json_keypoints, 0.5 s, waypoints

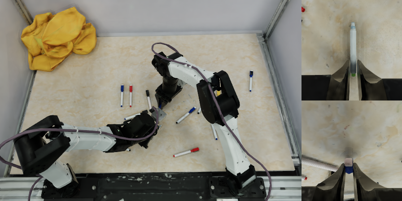R 340 -42 26, -6 4 -100, -69 -73 1, 11. L 201 8 30, 49 -48 -73, -70 -72 1, 8. Camera -162 -22 975, 48 3 -87, 0 -100 -3
{"right": {"points": [347.1, -47.2, 145.6, 350.8, -30.9, 25.8, 329.5, -53.6, 26.1]}, "left": {"points": [142.5, 65.9, 118.0, 191.0, -1.9, 30.5, 210.7, 18.3, 30.3]}}

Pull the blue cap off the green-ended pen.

{"right": {"points": [346.6, -48.1, 134.8, 344.1, -34.8, 15.1, 330.5, -49.4, 15.5]}, "left": {"points": [136.6, 70.4, 109.7, 189.2, 8.5, 20.9, 202.8, 23.2, 21.0]}}
